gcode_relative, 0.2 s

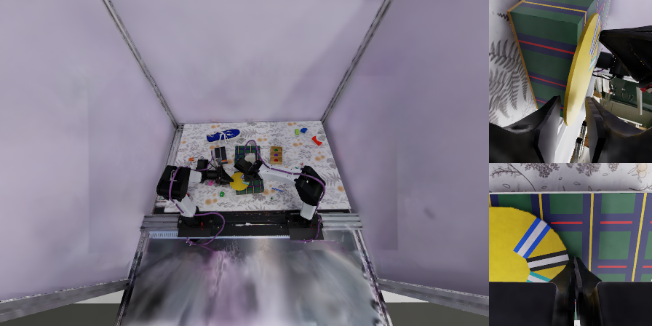R 245 -5 73, 50 6 -86, 11 -99 0, 0. L 229 109 62, 11 -94 -31, 5 -31 95, 23. Camera -169 10 958, 50 2 -86, 0 -100 -2

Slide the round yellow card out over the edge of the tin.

T1 G91 G1 X0.2 Y-15.5 Z18.1 A-0.1 B0.5 C0.2 S0.3
T2 G91 G1 X0.7 Y2.9 Z2.8 A0.0 B-0.5 C0.4 S15.7
